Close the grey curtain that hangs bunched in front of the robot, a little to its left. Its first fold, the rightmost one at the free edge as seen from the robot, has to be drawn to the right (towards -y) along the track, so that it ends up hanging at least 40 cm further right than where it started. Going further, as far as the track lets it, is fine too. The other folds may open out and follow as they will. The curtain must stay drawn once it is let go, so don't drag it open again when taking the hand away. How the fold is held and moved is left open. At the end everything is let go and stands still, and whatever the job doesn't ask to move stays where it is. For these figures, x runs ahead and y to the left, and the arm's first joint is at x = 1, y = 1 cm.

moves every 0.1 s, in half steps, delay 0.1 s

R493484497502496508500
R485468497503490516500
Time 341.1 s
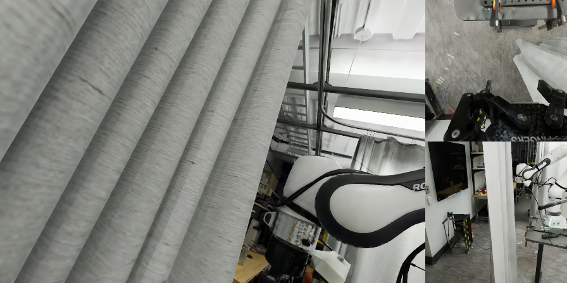C488 R549550370506599512443513419087e634443291

R474442493506484529500
R469420486506478540500
R467408478508474547500
R468404474509472551500
R468404472509470551500
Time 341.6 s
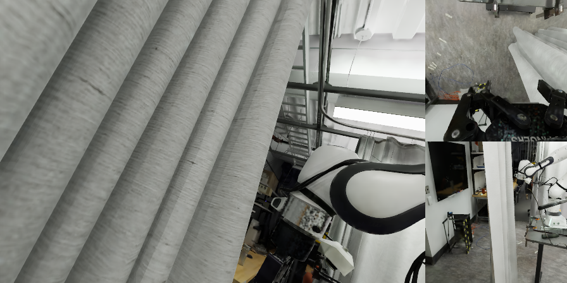C488 R543540371488598515449507414087e642447289

R469406470509470551500
R467408470509470551500
R465410470509470551500
R465410470509470551500
R463410471509470551500
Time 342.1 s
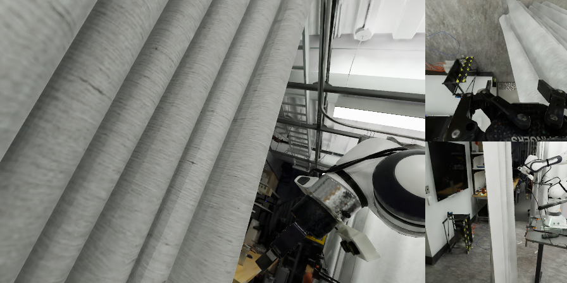C488 R536523369458589517463500407087e659457286

R463408471508470549500
R463408471508470549500
R464408473508468549500
R464408473510468551500
R464406473509468551500
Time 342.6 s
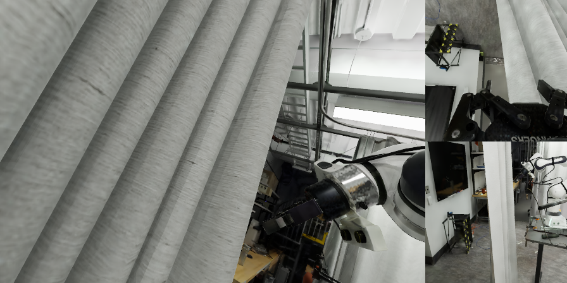C488 R529507366433573513479497402087e672466292

R465406470509470551500
R470416472507472545500
R474426475506474540500
R483450479504482528500
R493470485504488518500
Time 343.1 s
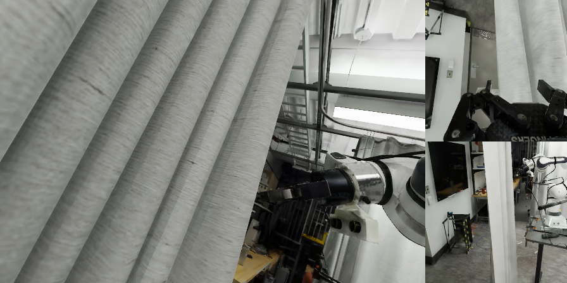C488 R523492363415552504495499400087e680474304

R498482490502494510500
R501490494502496508500
R501492496501496506500
R501494494501496506500
R501494494501496506500
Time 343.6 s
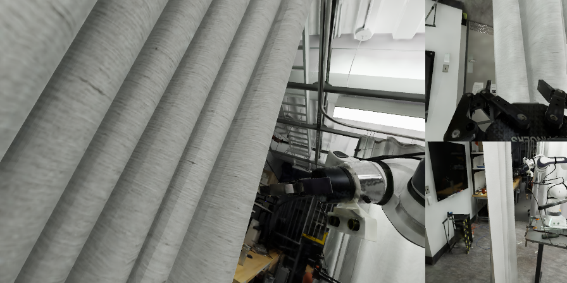C488 R522490362413549502497499400087e681476307

R501496496
R501496496
hold
hold
hold
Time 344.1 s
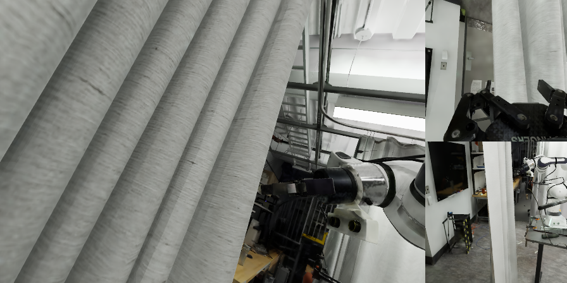C488 R523489361411546501499500400087e682477308

hold
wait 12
R470502502
R439502500
R427502501
R416502501
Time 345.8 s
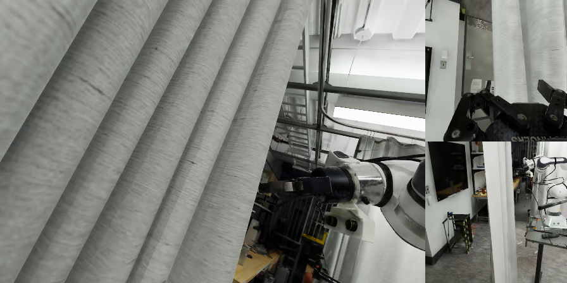C488 R520489361411545501499500400087e681475310

R420498506
R427494511
R441492512
R449492512
R459492510
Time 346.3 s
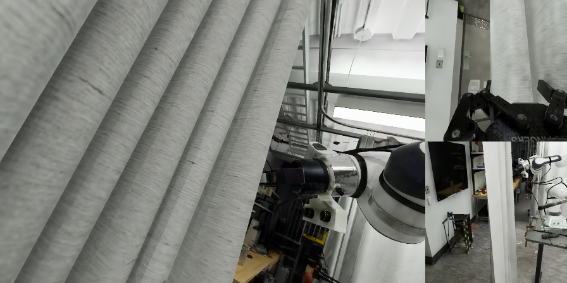C488 R508491360411546500500501400087e672465319

R467490509
R473490508
R477490507
R484488510496504501460
R490488510496506501460
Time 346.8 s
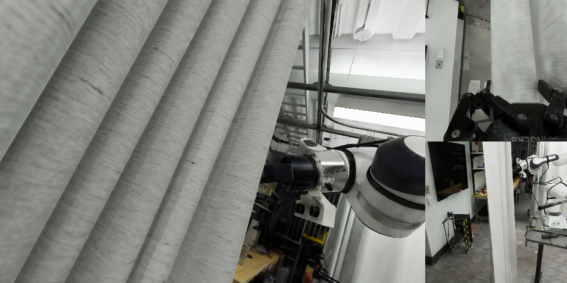C488 R503491361412547501500501400086e668461321

R495488513496510501460
R497490515496512501460
R499490516498516500460
R502492520498518498460
R504496520500516498460
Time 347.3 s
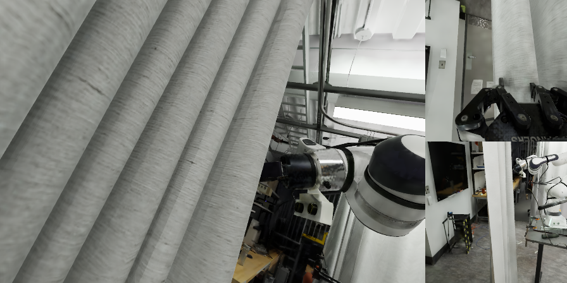C488 R503490362411546503496500400041e666460321

R505500515500512498464
R504500511500508498474
R504500507498506498484
R503498505498506498493
R502498498498504498495
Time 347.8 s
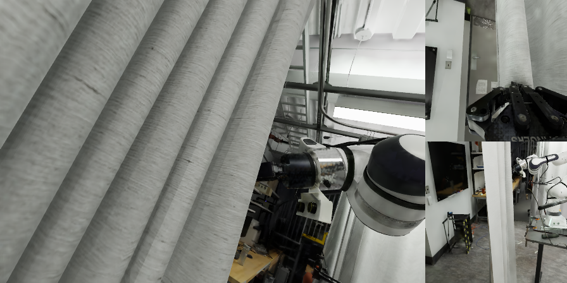C488 R503490364412547508492501400004e665458318

hold
hold
R507498513
R513498524498504500496
R525498552498506500496
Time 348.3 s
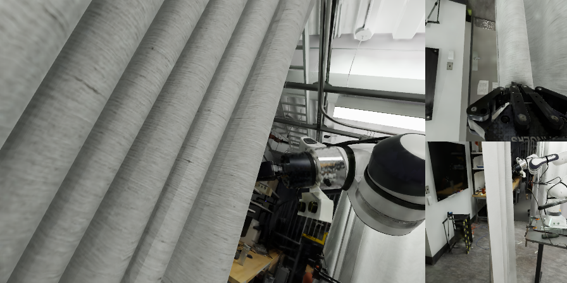C488 R503490364412547509490500401004e665458317

R538498578498510500496
R544498593500510500496
R549498600502510500496
R552498602502508500496
R552498604502508500496
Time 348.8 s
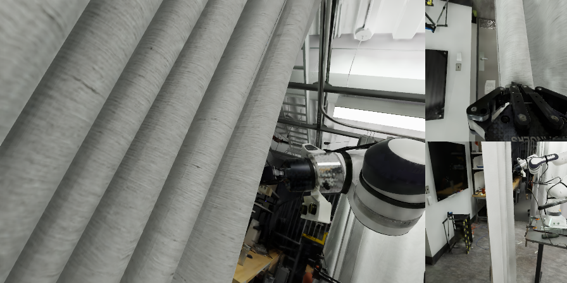C488 R508490375413547514483499401004e666458316

R541498579
R541498579502504500496
R542498583504506497496
R548498594504508497496
R539498580504506497496
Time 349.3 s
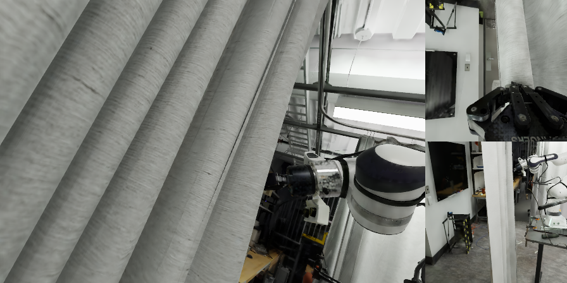C488 R515490389414547519478498402004e667459316

R540498586504506497496
R541498590504508497496
R546498603504508497496
R538498586504506497496
R539498590504508497496
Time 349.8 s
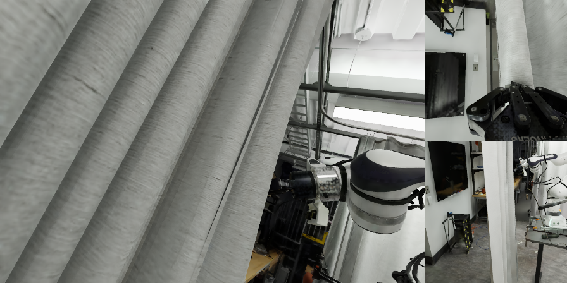C488 R521490401415547523473498404004e667459316

R539498592504508497496
R544498603504508497496
R536498585504506497496
R534498587504506497496
R535498589504506497496
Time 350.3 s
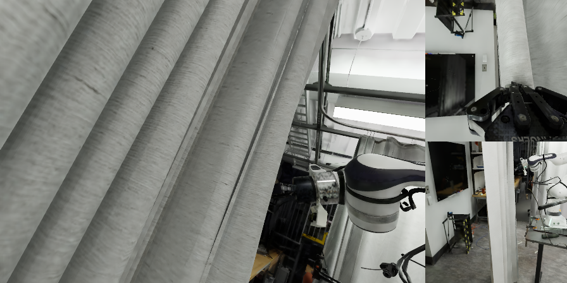C488 R528490415416547528467498406004e666459318

R537498601504506497496
R527498582
R528498586504504497496
R531498590504506497496
R535498603504508497496
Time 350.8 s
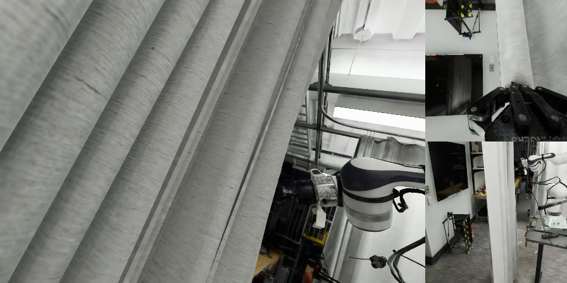C488 R535490427418547533462498408004e665458321

R528498584504504497496
R530498588504504497496
R531498592504506497496
R537498603504508497496
R530498586504506497496
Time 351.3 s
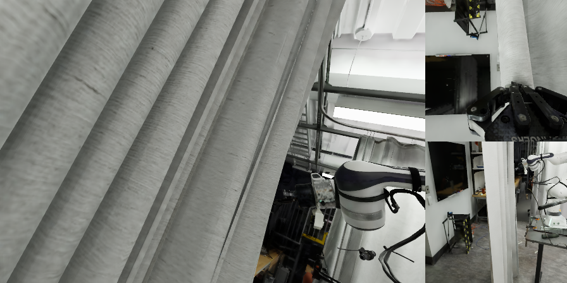C488 R541490440420547537457498410004e663458325

R530498588504506497496
R533498591504506497496
R537498603504506497496
R530498586503504495496
R530498588503504495496
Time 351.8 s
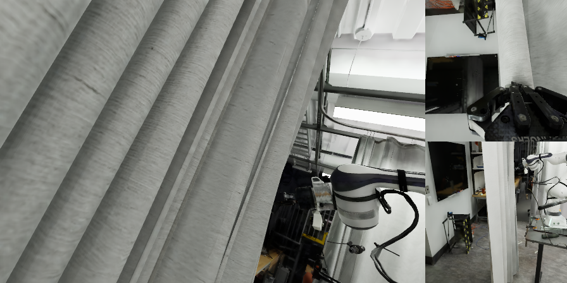C488 R548490455422546542451497413004e660458331

R529498584503506495496
R529498584503506495496
R527498580505506495496
R522498569505504495496
R516498560505502495496
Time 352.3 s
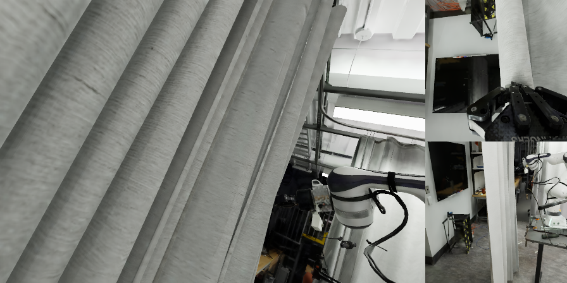C488 R552490464424547545448497415004e659458335

R515498552505500495496
R512498549505500495496
R513498544
R511498543503500495496
R513498542
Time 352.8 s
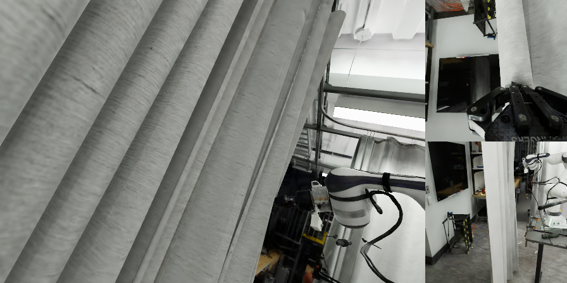C488 R554490470425547546446497416004e657458338

R513498542503502495496
R510498537
R506498531
R503498526
R503498524
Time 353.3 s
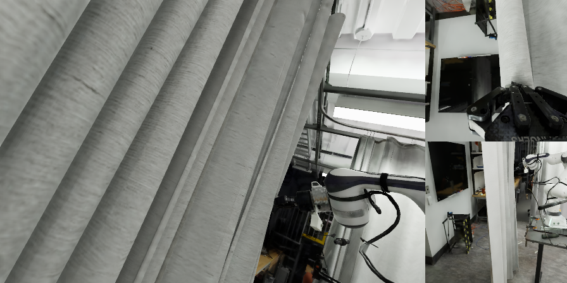C488 R556490473425547547445497416004e657458339

R502498520
R501498514
R502498508
R501498504
hold
